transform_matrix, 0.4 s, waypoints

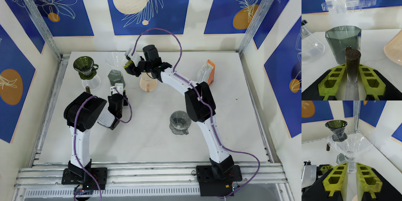R 511 122 174, 37 84 -40, 92 -40 2, 13. L 445 171 46, 95 2 -31, 1 -100 -4, 18. Camera -170 3 967, 51 -1 -86, -2 -100 -1
right matrix: 0.139 0.917 0.373 0.511 0.371 -0.398 0.839 0.122 0.918 0.022 -0.396 0.174; gripper: 0.013
left matrix: 0.308 0.006 0.951 0.445 -0.039 -0.999 0.019 0.171 0.951 -0.043 -0.308 0.046; gripper: 0.018

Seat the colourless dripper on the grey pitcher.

right matrix: 0.084 0.967 0.241 0.506 0.365 -0.255 0.895 0.135 0.927 0.013 -0.374 0.162; gripper: 0.000
left gripper: 0.000
